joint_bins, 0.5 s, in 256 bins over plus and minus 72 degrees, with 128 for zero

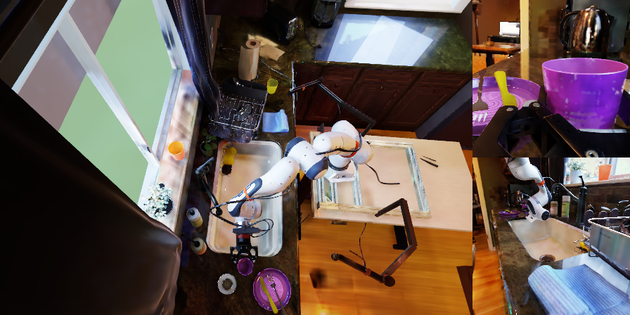R joints 33 57 6 -87 112 108 28, 485 642 66, -15 99 5, 99 15 3, 70. Camera 518 752 1428, 5 -46 -89, -99 -11 0

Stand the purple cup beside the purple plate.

128 128 127 128 129 127 128 87
